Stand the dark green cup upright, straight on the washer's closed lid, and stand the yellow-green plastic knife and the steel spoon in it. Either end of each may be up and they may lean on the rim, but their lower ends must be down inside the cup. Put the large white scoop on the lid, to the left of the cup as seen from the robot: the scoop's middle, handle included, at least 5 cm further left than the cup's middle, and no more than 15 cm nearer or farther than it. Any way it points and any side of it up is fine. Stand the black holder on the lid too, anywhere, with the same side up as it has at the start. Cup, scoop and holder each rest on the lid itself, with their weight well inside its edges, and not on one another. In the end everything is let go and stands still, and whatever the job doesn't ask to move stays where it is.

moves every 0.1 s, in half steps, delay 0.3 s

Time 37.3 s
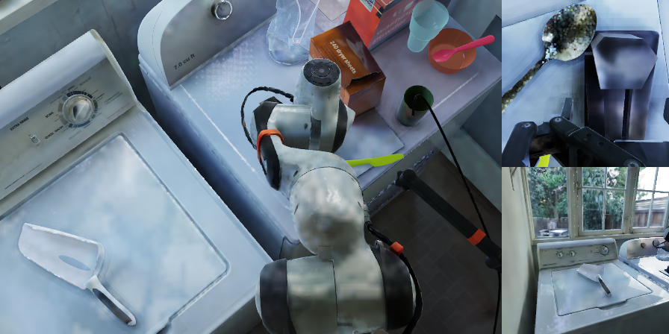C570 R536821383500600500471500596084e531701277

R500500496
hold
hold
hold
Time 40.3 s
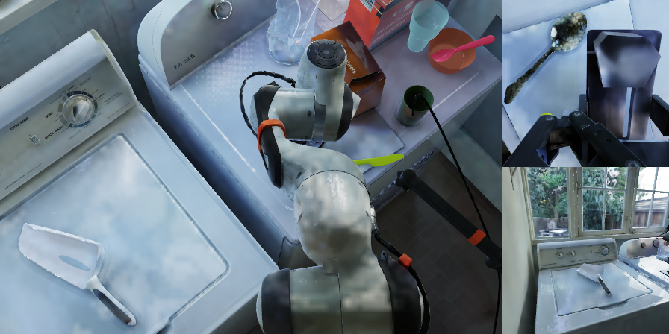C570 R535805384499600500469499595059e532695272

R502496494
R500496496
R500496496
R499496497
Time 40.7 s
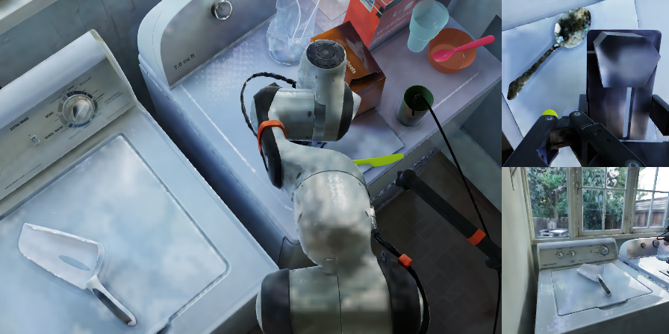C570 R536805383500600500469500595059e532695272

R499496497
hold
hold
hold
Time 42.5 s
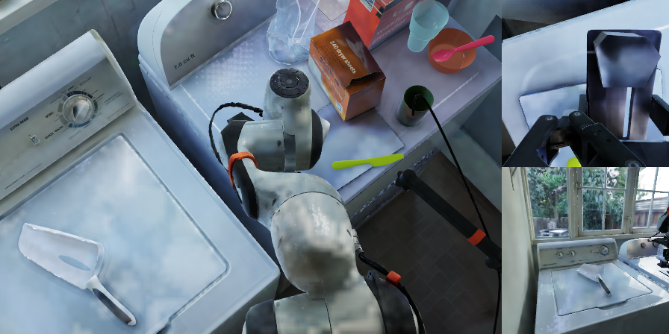C570 R517806365499600497462503592059e526685261

R432498438505492504490
R432498438505492504490
R433498440506490502490
R433498440506490502490
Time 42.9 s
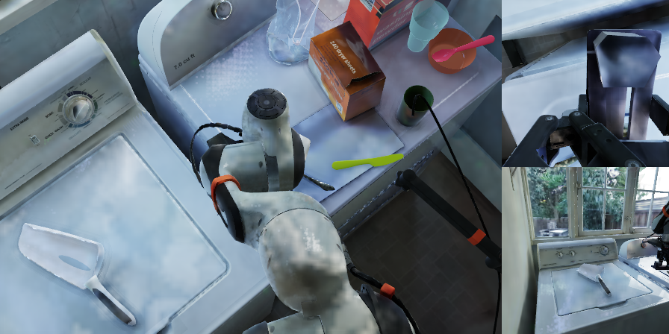C570 R506806354499600496458503591059e525681255

R431498440506492502490
R430498441505492504490
R432496442505492504490
R432496442505492504490
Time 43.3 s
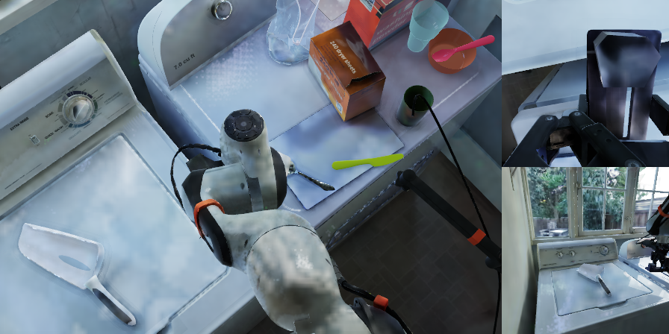C570 R498807345499600496454503589059e524678250

R431496444506492502490
R431496444506492502490
R431496444505492504490
R429496445505492504490
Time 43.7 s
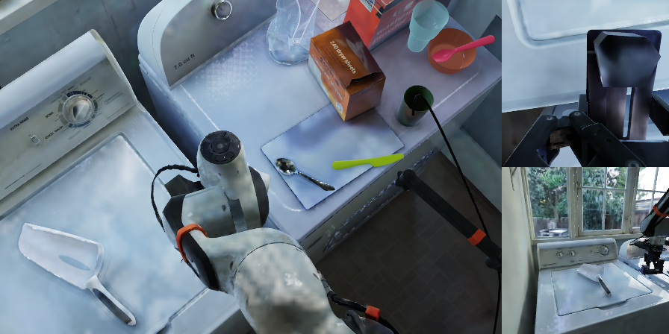C570 R487807335499600496450503586059e522675245

R431496446505492504490
R429496445505492504490
R428496447505492504490
R428496447505492504490
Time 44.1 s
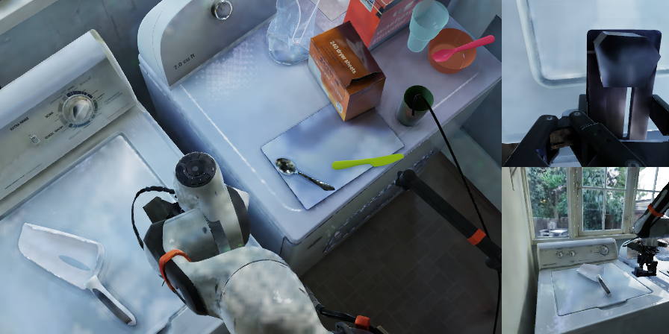C570 R476808324499600495445503584059e521674240

R428498447505492504490
R429500450505492504490
R448500468505494504490
R463518484505496504490
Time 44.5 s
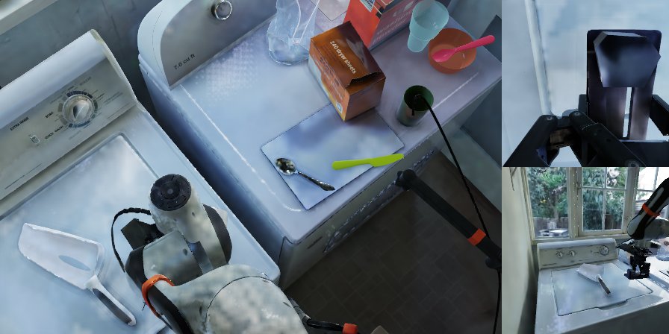C570 R466808314498600495442503581059e519673237

R477532498505498504490
R483544504505500504490
R484548509
R482548513
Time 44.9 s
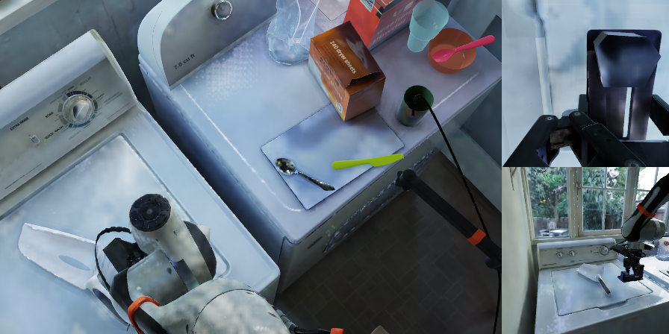C570 R460809308498600495439503579059e518672236

R482542514
R481536516
R481532516
R481528516
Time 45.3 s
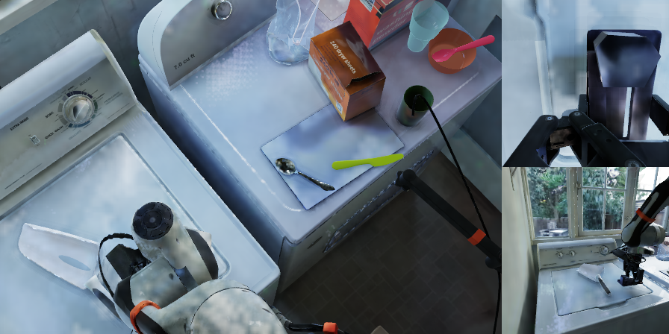C570 R460815307498600496439502579059e517673237

R481528516
R483526517
R483522517
R483516517
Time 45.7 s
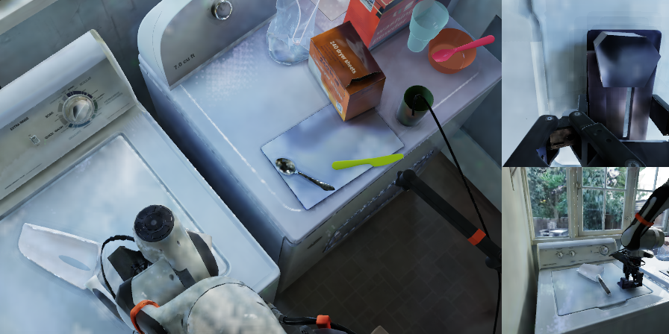C570 R460818307498600496439502579059e515675240

R483512517
R483510517
R483508517
R484508515
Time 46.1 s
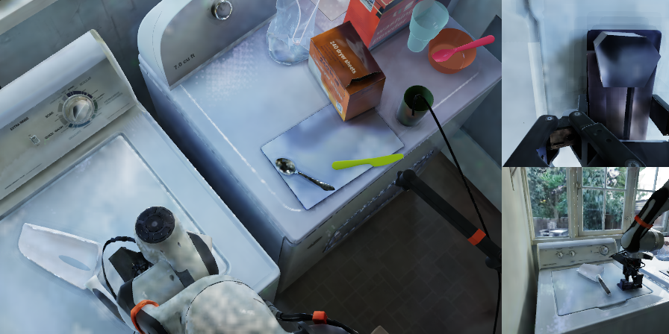C570 R460820306498600496439502579059e514676241

R487506512
R492504510
R495502507
R500500504
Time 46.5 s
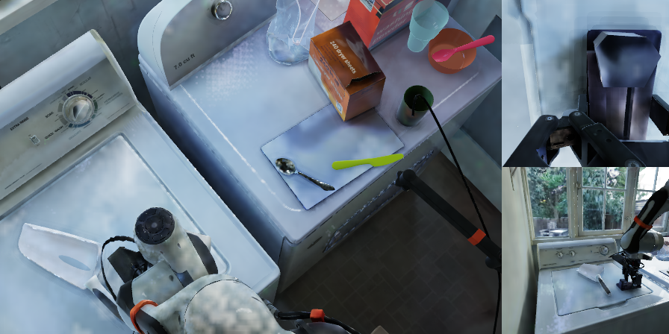C570 R459821308497600497439500579059e514676241

hold
hold
hold
hold
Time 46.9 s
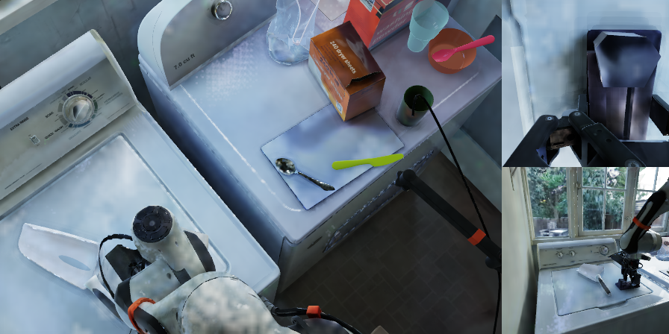C570 R458822309497600497439500579059e513677242

hold
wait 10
R501498496500500500525
R501498496500500500525
R501498496500500500525
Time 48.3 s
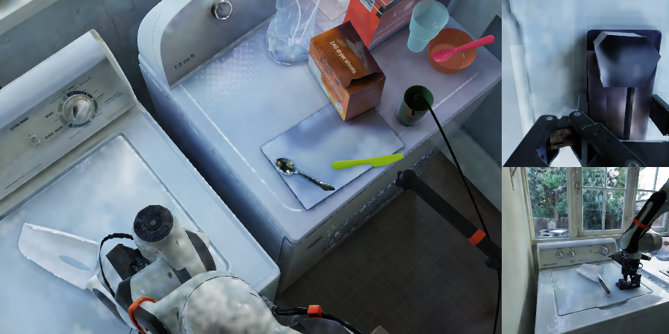C570 R458822309496600497439500579059e513677243

R501498498500500500518
R503498499500500500509
hold
hold
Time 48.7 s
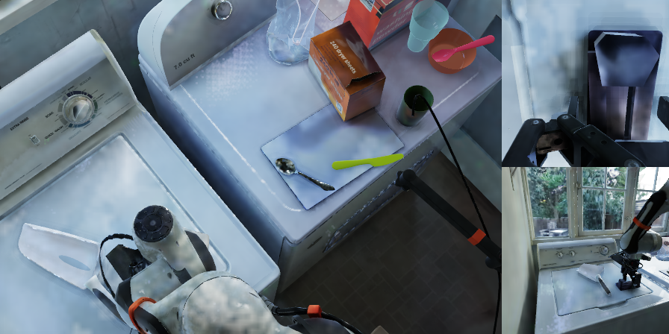C570 R458822309497600497439500579084e513677243

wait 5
R503474503
R505450504
R517428513
R527414519
R547424533504500495500
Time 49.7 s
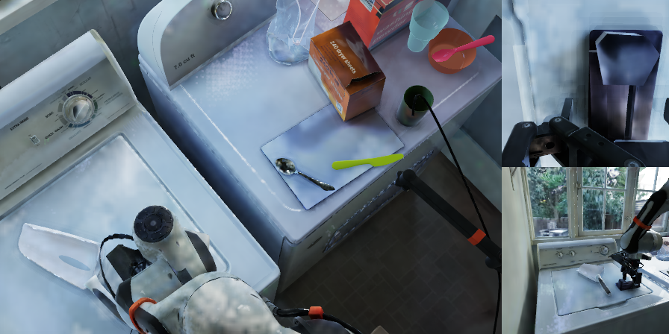C570 R458820309497600497439500579084e514676242

R563438543505500493500
R575462550505500491500
R581478552504502491500
R580490554504500491500
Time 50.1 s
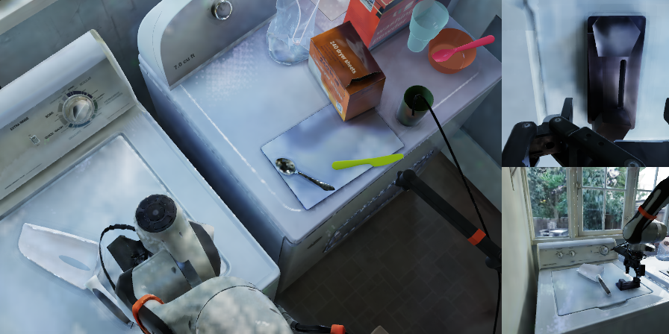C570 R462809312497600498440500580084e519673236

R580492554504500491500
R578492555505500491500
R577488557505500491500
R576486559505500491500
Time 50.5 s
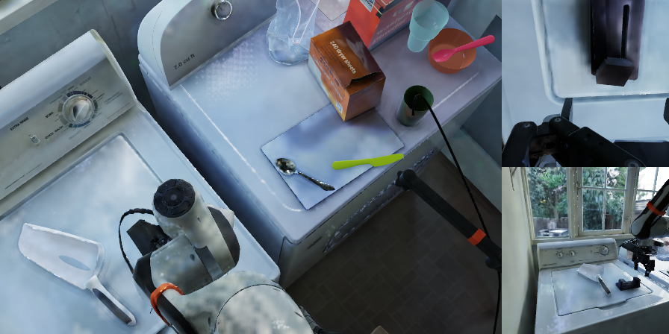C570 R475805319502600501442500581084e523671235

R575486561505500491500
R575484563504498491500
R575486563504498489500
R574486564504498489500
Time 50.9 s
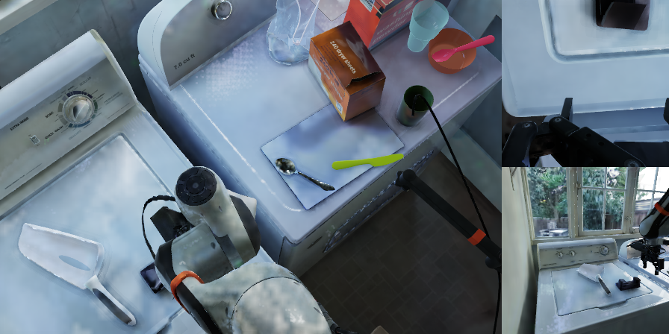C570 R487804326506600504443500583084e525671235

R573488566504500489500
R573490566504500491500
R574492569504500491500
R574496571504498491500
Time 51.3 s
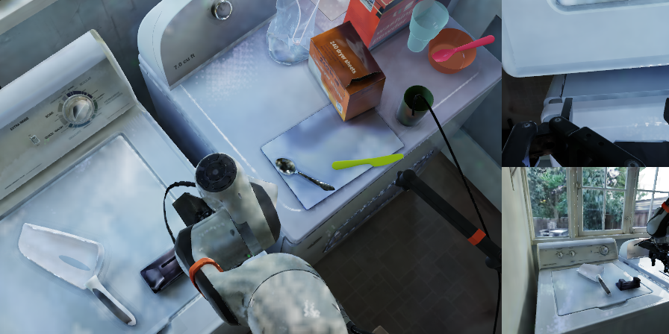C570 R499801334511599507445501583084e527671236

R575498573504498489500
R575500573504498489500
R574502575504498489500
R573502577504500489500
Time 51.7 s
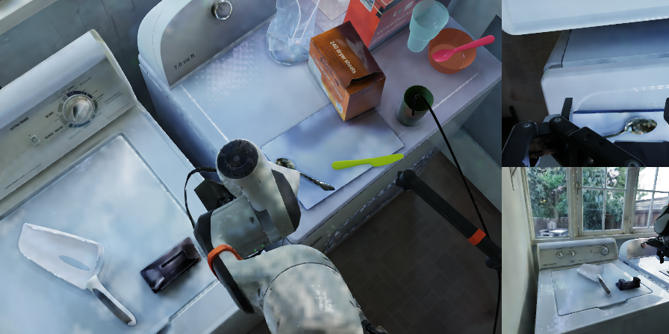C570 R512798341515598509446500584084e529671237

R575502578504500489500
R575502580504498489500
R577502580504498489500
R577500580504498489500
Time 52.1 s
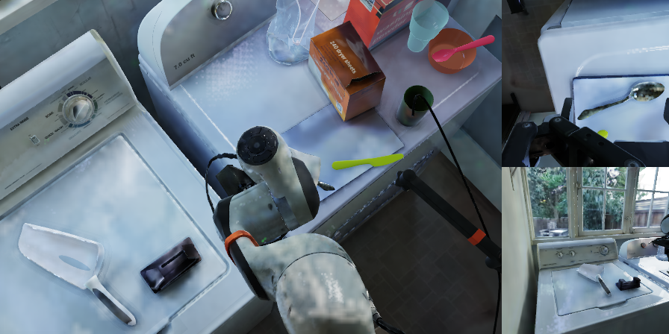C570 R525796349520597512448500585084e530672240

R576500582504498489500
R576500582505498487500
R575502584505498487500
R575502584505498487500
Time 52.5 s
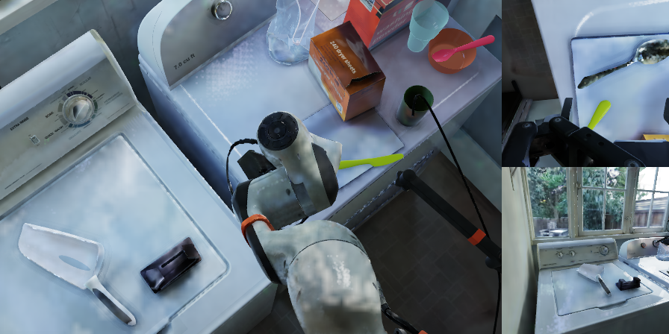C570 R536794356524596514449501586084e531673244

R577504585505498487500
R579502585507496488500
R579502585507496488500
R578502587507496488500
